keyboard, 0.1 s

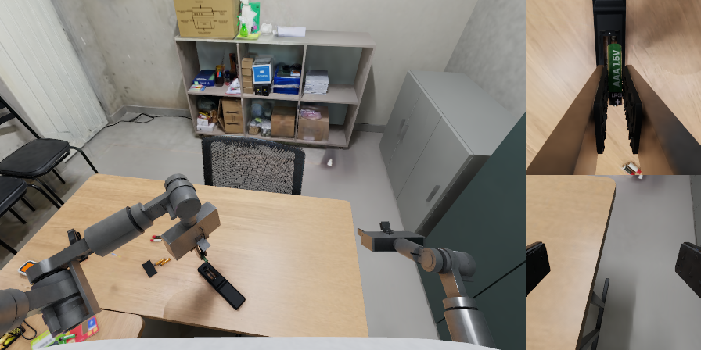R 415 793 548, -2 68 74, 100 1 2, 94. L -200 749 429, 3 100 -2, -66 0 -75, 9. Base. Camera 901, 0 68 74, 100 0 0

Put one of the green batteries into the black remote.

L> a3 f40 x7
